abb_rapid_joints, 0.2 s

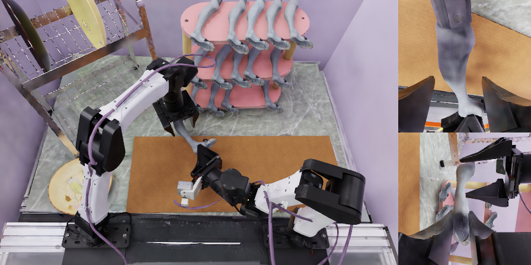R joints 67 88 19 61 23 -83, 232 -4 140, 71 69 -14, 14 6 99, 21. L joints -34 118 111 -76 1 -59, 319 52 139, 9 -8 -99, 42 -90 11, 67. Camera -184 19 944, 52 -2 -86, 0 -100 3
T_ROB_R: MoveAbsJ [67.3,88.3,18.7,60.6,23.2,-82.9], vmax, fine, tool0;
T_ROB_R: g_MoveTo 20.9;
T_ROB_L: MoveAbsJ [-34.0,118.1,110.9,-76.2,0.8,-58.9], vmax, fine, tool0;
T_ROB_L: g_MoveTo 67.0;

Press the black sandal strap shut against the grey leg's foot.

T_ROB_R: MoveAbsJ [67.5,88.1,18.7,61.7,23.7,-82.9], vmax, fine, tool0;
T_ROB_R: g_MoveTo 0.0;
T_ROB_L: MoveAbsJ [-36.4,116.9,108.7,-75.0,0.5,-61.4], vmax, fine, tool0;
T_ROB_L: g_MoveTo 71.9;
